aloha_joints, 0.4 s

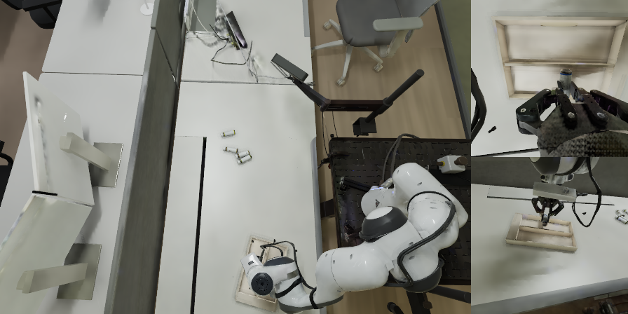R joints 39 43 -12 -107 16 148 31, 560 279 54, -1 -1 -100, 25 97 -1, 23. Camera 649 151 1325, 0 -30 -95, -100 -1 0
[0.678, 0.759, -0.203, -1.861, 0.285, 2.591, 0.538, 0.26]

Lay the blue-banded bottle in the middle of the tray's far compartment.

[0.663, 0.839, -0.183, -1.811, 0.293, 2.630, 0.537, 0.00]
